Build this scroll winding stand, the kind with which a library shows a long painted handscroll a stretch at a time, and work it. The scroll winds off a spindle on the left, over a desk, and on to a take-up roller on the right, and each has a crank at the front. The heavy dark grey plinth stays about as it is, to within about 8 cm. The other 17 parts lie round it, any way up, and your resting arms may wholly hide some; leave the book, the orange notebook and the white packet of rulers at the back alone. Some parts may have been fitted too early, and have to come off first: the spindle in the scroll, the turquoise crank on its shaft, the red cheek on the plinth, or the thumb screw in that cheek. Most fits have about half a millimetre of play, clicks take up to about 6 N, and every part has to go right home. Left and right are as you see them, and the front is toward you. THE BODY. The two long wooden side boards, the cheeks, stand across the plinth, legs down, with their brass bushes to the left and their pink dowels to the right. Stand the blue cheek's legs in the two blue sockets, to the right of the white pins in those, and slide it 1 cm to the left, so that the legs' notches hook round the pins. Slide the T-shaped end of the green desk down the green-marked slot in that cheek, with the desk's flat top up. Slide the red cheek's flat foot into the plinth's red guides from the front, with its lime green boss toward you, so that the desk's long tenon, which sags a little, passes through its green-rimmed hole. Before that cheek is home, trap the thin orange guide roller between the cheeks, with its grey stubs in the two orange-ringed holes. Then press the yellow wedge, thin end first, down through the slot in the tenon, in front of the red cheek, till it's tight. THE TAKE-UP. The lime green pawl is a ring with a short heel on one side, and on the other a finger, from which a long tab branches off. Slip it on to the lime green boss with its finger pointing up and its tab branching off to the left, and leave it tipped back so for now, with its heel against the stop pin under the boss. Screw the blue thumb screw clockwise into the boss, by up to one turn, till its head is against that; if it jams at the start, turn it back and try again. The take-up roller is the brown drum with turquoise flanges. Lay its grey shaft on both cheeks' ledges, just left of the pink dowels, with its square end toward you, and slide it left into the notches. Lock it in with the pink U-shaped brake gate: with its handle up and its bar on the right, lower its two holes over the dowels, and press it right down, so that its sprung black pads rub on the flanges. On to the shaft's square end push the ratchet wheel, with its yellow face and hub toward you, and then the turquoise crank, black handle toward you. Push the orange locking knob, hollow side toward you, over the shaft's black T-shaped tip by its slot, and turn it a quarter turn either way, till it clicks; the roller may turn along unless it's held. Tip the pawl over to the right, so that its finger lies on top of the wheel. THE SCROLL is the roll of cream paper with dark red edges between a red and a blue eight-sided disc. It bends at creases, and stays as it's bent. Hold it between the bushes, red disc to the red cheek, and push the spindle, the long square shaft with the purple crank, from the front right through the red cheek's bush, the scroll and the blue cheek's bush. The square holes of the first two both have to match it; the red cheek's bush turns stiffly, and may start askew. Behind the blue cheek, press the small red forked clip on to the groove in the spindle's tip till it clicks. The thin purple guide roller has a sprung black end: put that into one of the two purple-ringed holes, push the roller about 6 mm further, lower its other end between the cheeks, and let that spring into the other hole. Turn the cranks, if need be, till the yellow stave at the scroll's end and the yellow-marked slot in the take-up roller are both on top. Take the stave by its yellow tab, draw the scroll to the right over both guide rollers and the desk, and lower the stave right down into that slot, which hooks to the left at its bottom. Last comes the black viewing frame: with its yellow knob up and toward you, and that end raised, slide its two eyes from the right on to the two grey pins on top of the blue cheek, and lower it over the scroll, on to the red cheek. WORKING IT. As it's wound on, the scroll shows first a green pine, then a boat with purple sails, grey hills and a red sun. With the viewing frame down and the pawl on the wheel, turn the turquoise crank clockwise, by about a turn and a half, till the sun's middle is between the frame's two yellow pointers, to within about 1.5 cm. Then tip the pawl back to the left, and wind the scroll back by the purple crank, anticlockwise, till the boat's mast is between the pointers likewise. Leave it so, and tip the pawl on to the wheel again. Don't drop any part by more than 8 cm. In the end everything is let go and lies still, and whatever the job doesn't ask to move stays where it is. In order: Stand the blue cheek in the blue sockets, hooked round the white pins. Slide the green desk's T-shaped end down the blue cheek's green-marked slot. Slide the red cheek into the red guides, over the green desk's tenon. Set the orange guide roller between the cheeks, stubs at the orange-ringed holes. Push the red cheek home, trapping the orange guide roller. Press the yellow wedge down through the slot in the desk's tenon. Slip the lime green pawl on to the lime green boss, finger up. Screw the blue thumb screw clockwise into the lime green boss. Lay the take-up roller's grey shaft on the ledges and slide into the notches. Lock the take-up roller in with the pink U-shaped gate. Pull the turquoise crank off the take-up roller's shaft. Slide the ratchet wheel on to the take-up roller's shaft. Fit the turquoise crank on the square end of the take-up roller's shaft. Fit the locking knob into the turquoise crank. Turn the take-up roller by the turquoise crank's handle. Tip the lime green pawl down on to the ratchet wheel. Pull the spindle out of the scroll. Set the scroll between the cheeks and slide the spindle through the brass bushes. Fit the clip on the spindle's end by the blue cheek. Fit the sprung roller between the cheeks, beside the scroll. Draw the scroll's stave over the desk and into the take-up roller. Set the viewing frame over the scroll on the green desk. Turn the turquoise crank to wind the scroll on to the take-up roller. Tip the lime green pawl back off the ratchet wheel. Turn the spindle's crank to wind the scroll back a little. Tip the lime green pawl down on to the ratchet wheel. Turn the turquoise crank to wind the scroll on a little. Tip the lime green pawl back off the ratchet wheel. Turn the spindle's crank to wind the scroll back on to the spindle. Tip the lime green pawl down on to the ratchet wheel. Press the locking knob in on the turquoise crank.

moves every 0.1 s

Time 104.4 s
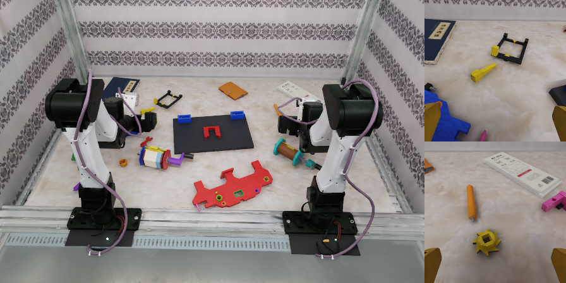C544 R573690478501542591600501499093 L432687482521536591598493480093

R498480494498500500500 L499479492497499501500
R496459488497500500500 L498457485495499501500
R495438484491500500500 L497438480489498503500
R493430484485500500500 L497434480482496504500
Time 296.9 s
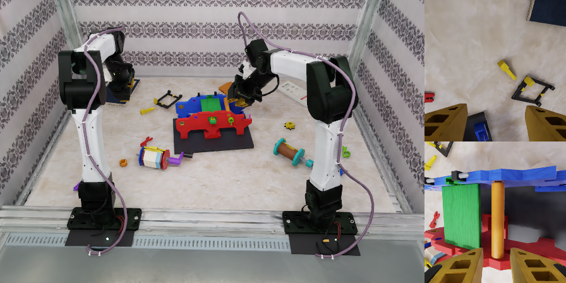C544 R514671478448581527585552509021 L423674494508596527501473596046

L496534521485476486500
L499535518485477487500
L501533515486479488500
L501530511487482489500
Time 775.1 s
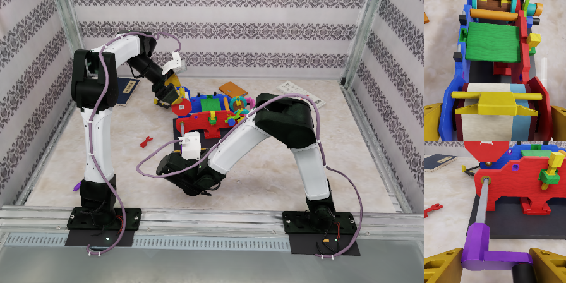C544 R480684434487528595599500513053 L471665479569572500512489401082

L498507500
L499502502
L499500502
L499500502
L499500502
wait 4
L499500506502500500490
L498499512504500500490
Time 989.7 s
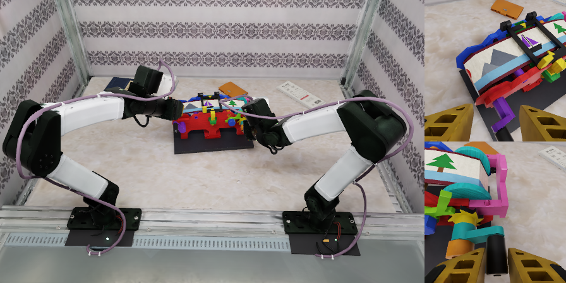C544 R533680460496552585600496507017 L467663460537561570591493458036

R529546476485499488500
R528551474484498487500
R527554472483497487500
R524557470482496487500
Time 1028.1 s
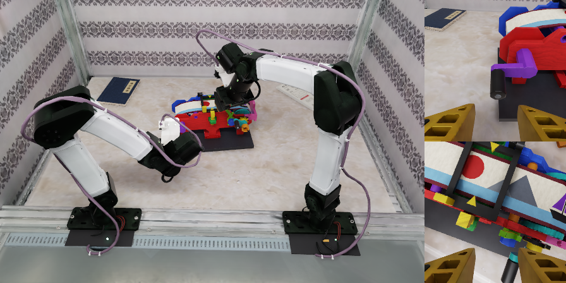C544 R509665465477587543589501546035 L465683444489536593599502511033

R501489499
R503478498
R503483497
R503490498
R504502496
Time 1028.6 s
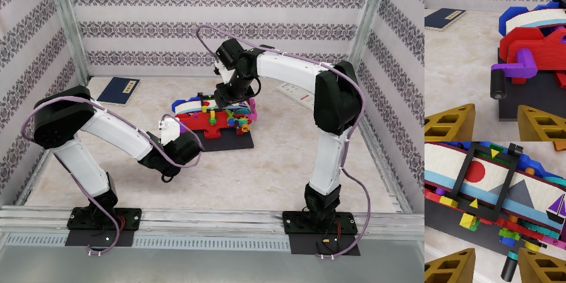C544 R509662465476587544589501546035 L465683444489536593599502511033

R504505496
R503506496
R502504498
R500502500503500502500
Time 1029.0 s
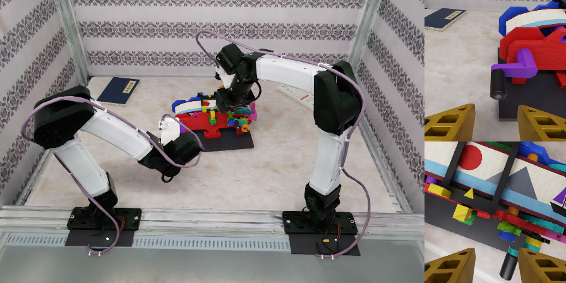C544 R510667463479589541589500546035 L465683444489536593599502511033

R500499501504500502500
R499494502504500503500
R498490503504500503500
R498488502504500503500
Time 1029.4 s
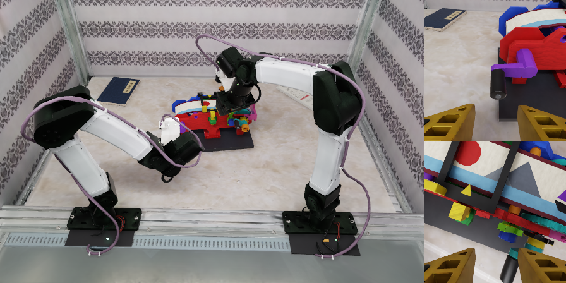C544 R510669463479589541589500546035 L465683444489536593599502511033

R499489501504500503500
R499489501503500503500
R500490501503500503500
R500491500502500502500
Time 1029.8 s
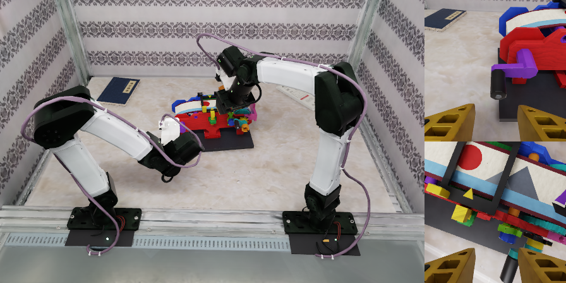C544 R510667464477587543589501546035 L464683444489536593599502511033

R499495500
hold
hold
hold
R497506506501500500500
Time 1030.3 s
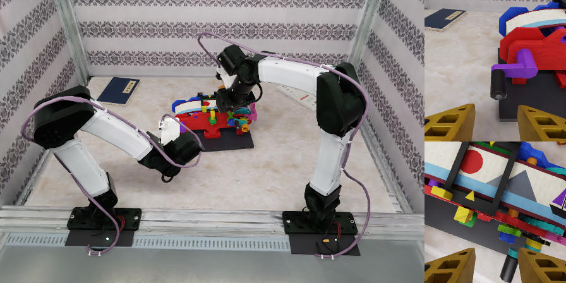C544 R510666464476587544589501546035 L464683444489536593599502511033

R495510510502499501500
R493513513
R495515511
R496517511
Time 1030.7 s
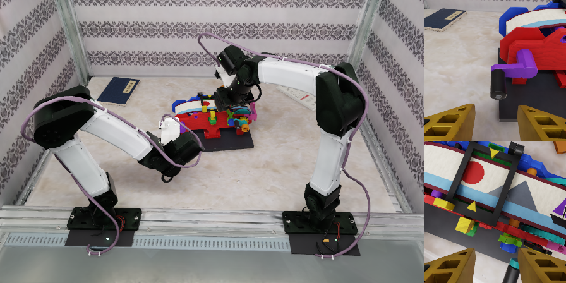C544 R509666466474584547589502546035 L464683444489536593599502511033

R497520509
R498522508
R498523507498499498500
R499520506498499498500
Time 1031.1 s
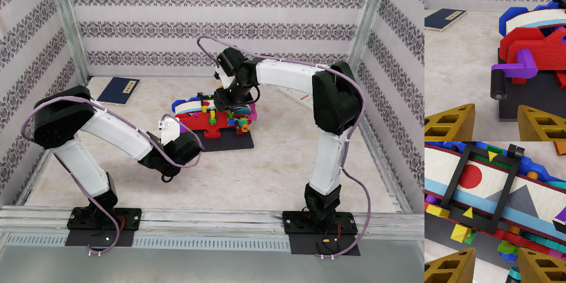C544 R508668468474584548589502545035 L464683444489536593599502511033

R499520502496499497500
R500519500495499496500
R500518499495499496500
R500517500496499497500
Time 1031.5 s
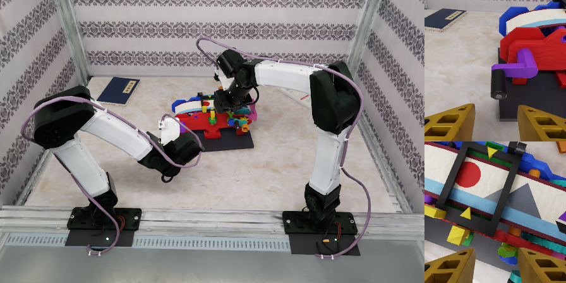C544 R508669468474585547589502545035 L464683444489536593599502511033

R500515499496499497500
R500514499496499497500
R500514499496499497500
R500514499496499497500
R500512499497499497500
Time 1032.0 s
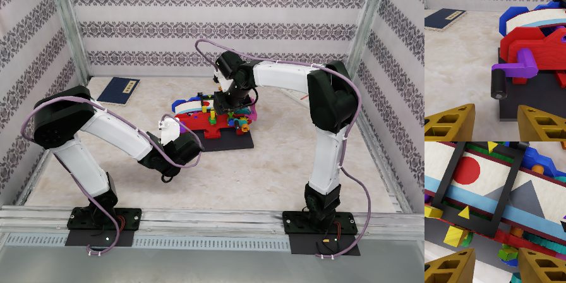C544 R508672468475586545589502545035 L464683444489536593599502511033

R501507499
R501502499
hold
hold
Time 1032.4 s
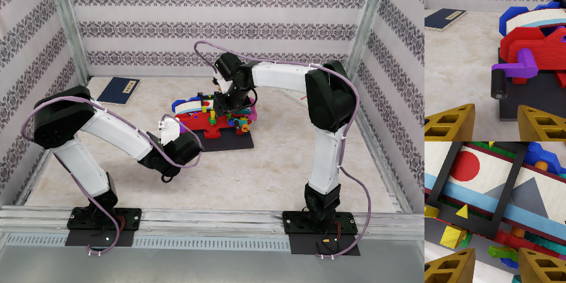C544 R508673468476586544589501546035 L464683444489536593599502511033

hold
hold
R506499500500498500500
R511498500501496501500
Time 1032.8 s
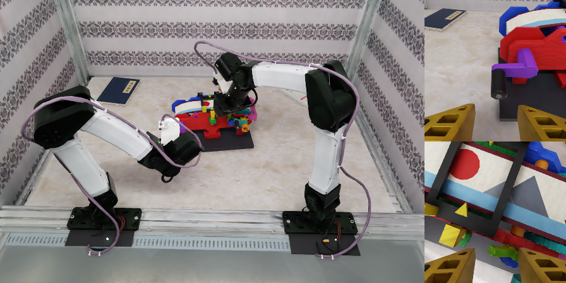C544 R508673468476587544588501547035 L464683444489536593599502511033

R514497500501497501500
R516497499501497502500
R515497498501498502500
R514496498501498503500
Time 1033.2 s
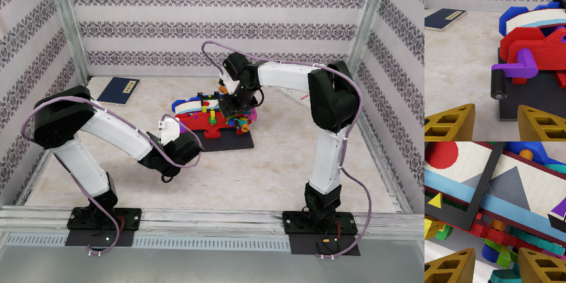C544 R514675469477588542588500548035 L464683444489536593599502511033

R513492500503498503500
R512489501504499504500
R512487502505499504500
R511488502505499504500
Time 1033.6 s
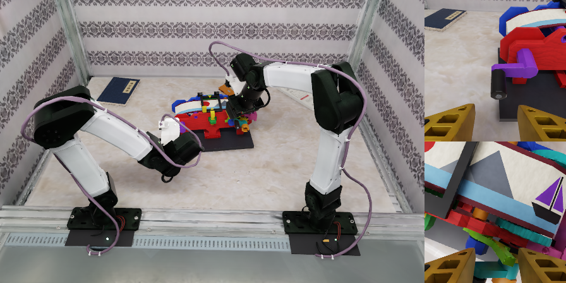C544 R519676469477589540588501548035 L464683444489536593599502511033

R513490503505500503500
R514491503505502503500
R514492496501502501500
R513492489498502499500
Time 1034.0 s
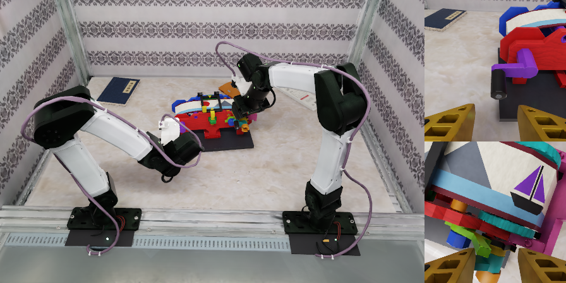C544 R523677469478589540589501546035 L464683444489536593599502511033

R508481485
R506470483500501500500
R501461492505501503500
R497456502510501506500
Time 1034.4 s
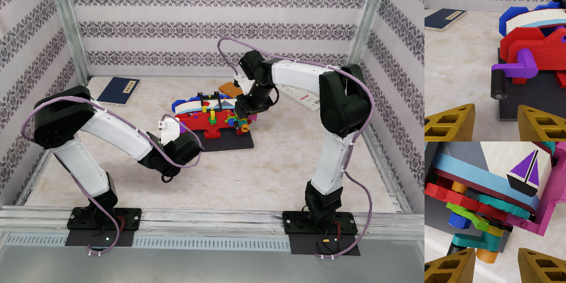C544 R525673466480590538589501546035 L464683444489536593599502511033

R496466504509501505500
R497477502506501504500
R498482501505501503500
R498483501505501503500
R498484501504501502500
R498483501504501503500
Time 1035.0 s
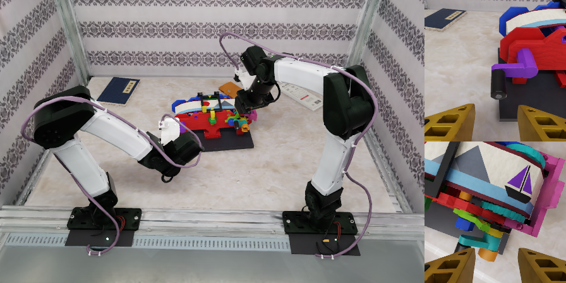C544 R525669467478589541589501546035 L464683444489536593599502511033

R498485501504501502500
R498488500503501502500
R499494500
hold
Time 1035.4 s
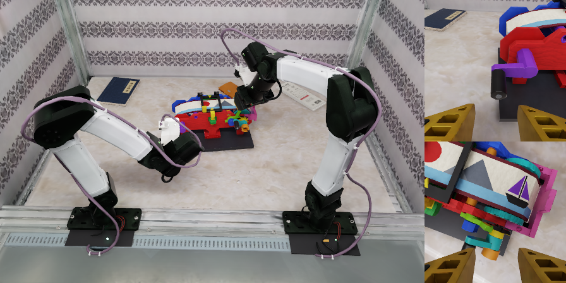C544 R524665467476587544589501546035 L464683444489536593599502511033

R500502500
R500502500
R500502500
hold
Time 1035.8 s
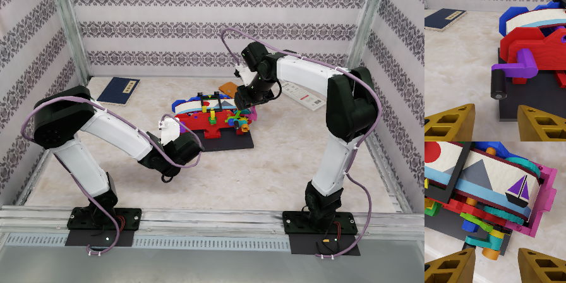C544 R524665467476587544589502546035 L464683444489536593599502511033

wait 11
R508499488505503501500
R516496476510506502500
R519495471511508503500
R517488473517510506500
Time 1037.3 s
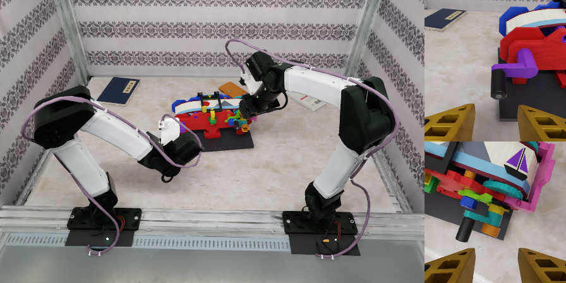C544 R529666458478585549590499543035 L464683444489536593599502511033

R514488478521513508500
R507499480522515508500
R500503486523516508500
R489507499523518509500
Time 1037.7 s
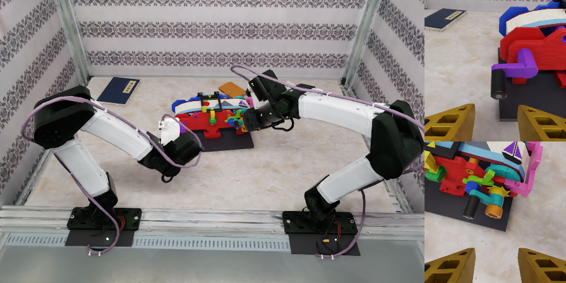C544 R529668447479574564594497535035 L464683444489536593599502511033

R484509507522518509500
R486505512520517509500
R488503515517515509500
R491502515515513508500
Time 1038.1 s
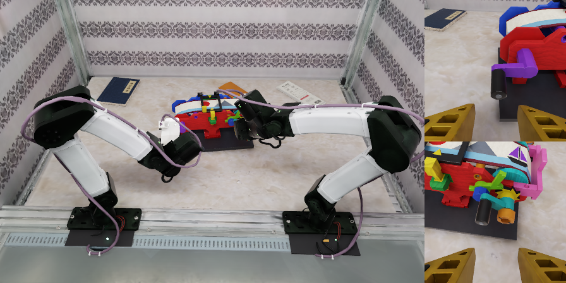C544 R524672448483563576597497525035 L464683444489536593599502511033

R492502513513511507500
R493503510511509506500
R494503509509508505500
R496504507508507504500
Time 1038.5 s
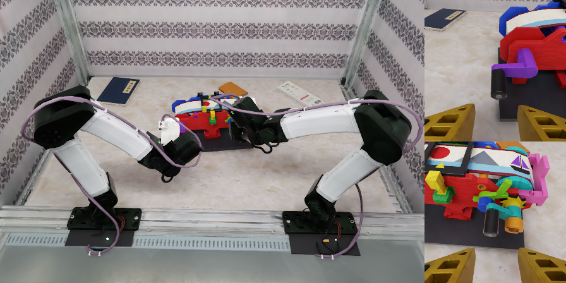C544 R520673450485556581598498519035 L464683444489536593599502511033

R497505506507506504500
R497506505506505503500
R498505504506505503500
R500504504505504502500
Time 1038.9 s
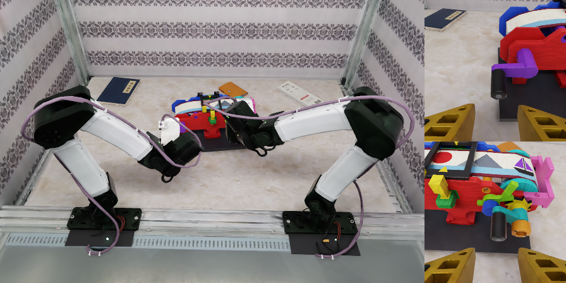C544 R518674450486553584599500516035 L464683444489536593599502511033

R503503503504504502500
R505502503503503501500
R505503502502503501500
R505504501502502500500
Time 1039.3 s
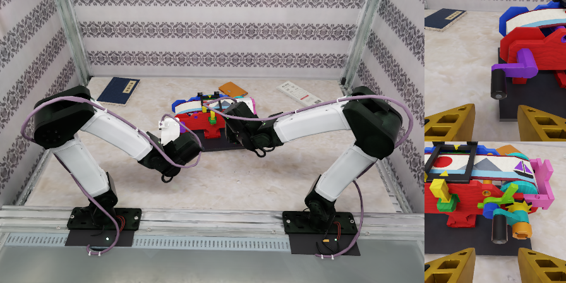C544 R518674451487551585599501515035 L464683444489536593599502511033

R504504501
R503502501
hold
hold
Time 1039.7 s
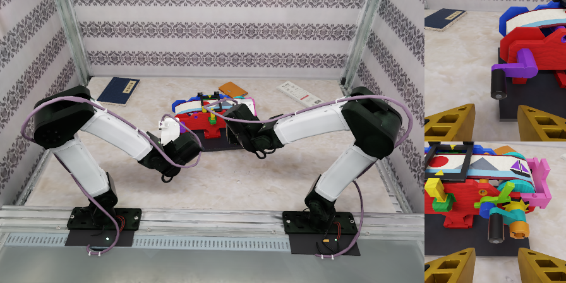C544 R519675451488550586599501514035 L464683444489536593599502511033

hold
hold
hold
R494502507500498501500
R489503513501496502500
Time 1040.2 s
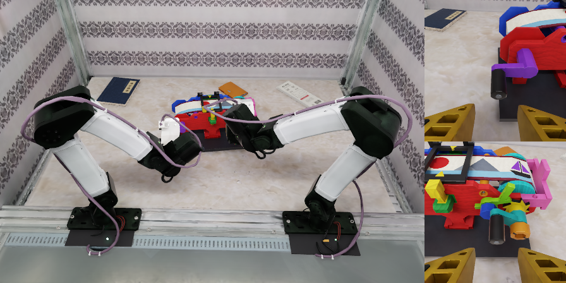C544 R518675452488549586599501513035 L464683444489536593599502511033

R487503514502495503500
R488503514501495503500
R488502511501495502500
R490503510500495501500
